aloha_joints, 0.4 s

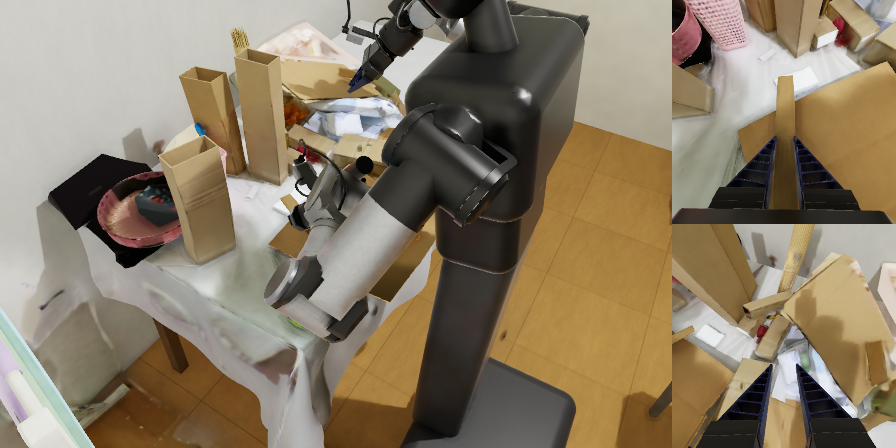R joints -13 -50 -14 -113 -62 78 -100, 445 -335 190, 61 28 -74, 42 -91 0, 35. L joints -28 44 -58 -128 6 69 39, 340 49 62, 58 -33 -74, -49 -87 0, 27. Camera -185 788 928, 37 -61 -70, -86 -52 0
[-0.485, 0.762, -1.012, -2.230, 0.109, 1.196, 0.686, 0.26, -0.222, -0.870, -0.252, -1.971, -1.080, 1.363, -1.751, 0.34]

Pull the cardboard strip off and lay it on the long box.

[-0.543, 0.763, -1.011, -2.238, 0.183, 1.184, 0.739, 0.00, -0.222, -0.870, -0.252, -1.971, -1.080, 1.363, -1.751, 0.35]
